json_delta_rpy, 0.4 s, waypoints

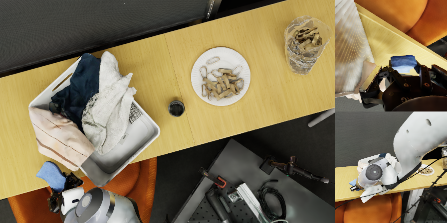R 758 221 93, 66 -3 -75, 5 100 1, 63. Camera 546 -154 1315, 5 -5 -100, -80 -60 -1

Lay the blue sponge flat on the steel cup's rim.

{"arm": {"position": {"x": -70.7, "y": -1.0, "z": 125.3}, "rotation": {"roll": -2.0, "pitch": 13.3, "yaw": 16.9}, "grip": 0.25}}
